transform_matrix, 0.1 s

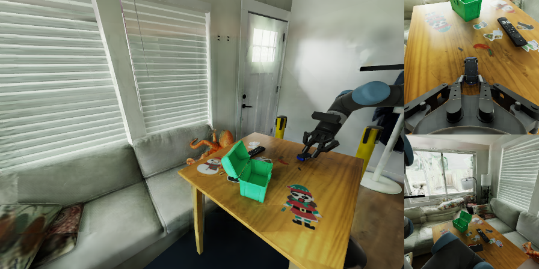R 436 -190 27, 22 62 -75, 94 -33 0, 29. Camera 342 529 356, 69 -63 -36, -69 -72 -5
matrix: 0.243 0.945 0.219 0.436 0.709 -0.327 0.625 -0.190 0.662 0.003 -0.749 0.027; gripper: 0.029

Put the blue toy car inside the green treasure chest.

matrix: 0.199 0.964 0.176 0.443 0.780 -0.265 0.567 -0.167 0.593 0.025 -0.804 0.065; gripper: 0.000
